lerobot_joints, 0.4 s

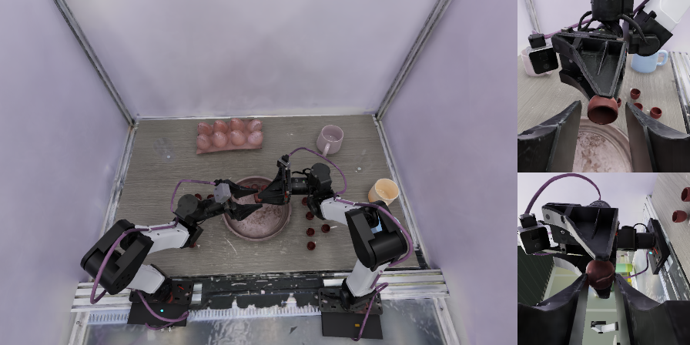R joints 22 103 46 56 -71 88, 268 -9 217, -5 100 1, 1 1 -100, 28. L joints -33 85 24 74 39 -8, 258 11 222, 31 -94 18, -95 -31 0, 48. Camera -105 -13 1002, 50 2 -86, 5 -100 0
{"right_j1.pos": 22.1, "right_j2.pos": 102.6, "right_j3.pos": 46.0, "right_j4.pos": 55.8, "right_j5.pos": -70.8, "right_j6.pos": 88.3, "right_grip.pos": 32, "left_j1.pos": -33.1, "left_j2.pos": 85.1, "left_j3.pos": 24.0, "left_j4.pos": 74.5, "left_j5.pos": 38.7, "left_j6.pos": -8.2, "left_grip.pos": 54}

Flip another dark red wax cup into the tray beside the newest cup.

{"right_j1.pos": 18.2, "right_j2.pos": 100.1, "right_j3.pos": 60.2, "right_j4.pos": 16.9, "right_j5.pos": -74.1, "right_j6.pos": 55.2, "right_grip.pos": 26, "left_j1.pos": -29.7, "left_j2.pos": 69.6, "left_j3.pos": 23.8, "left_j4.pos": 47.0, "left_j5.pos": 38.2, "left_j6.pos": -5.0, "left_grip.pos": 55}
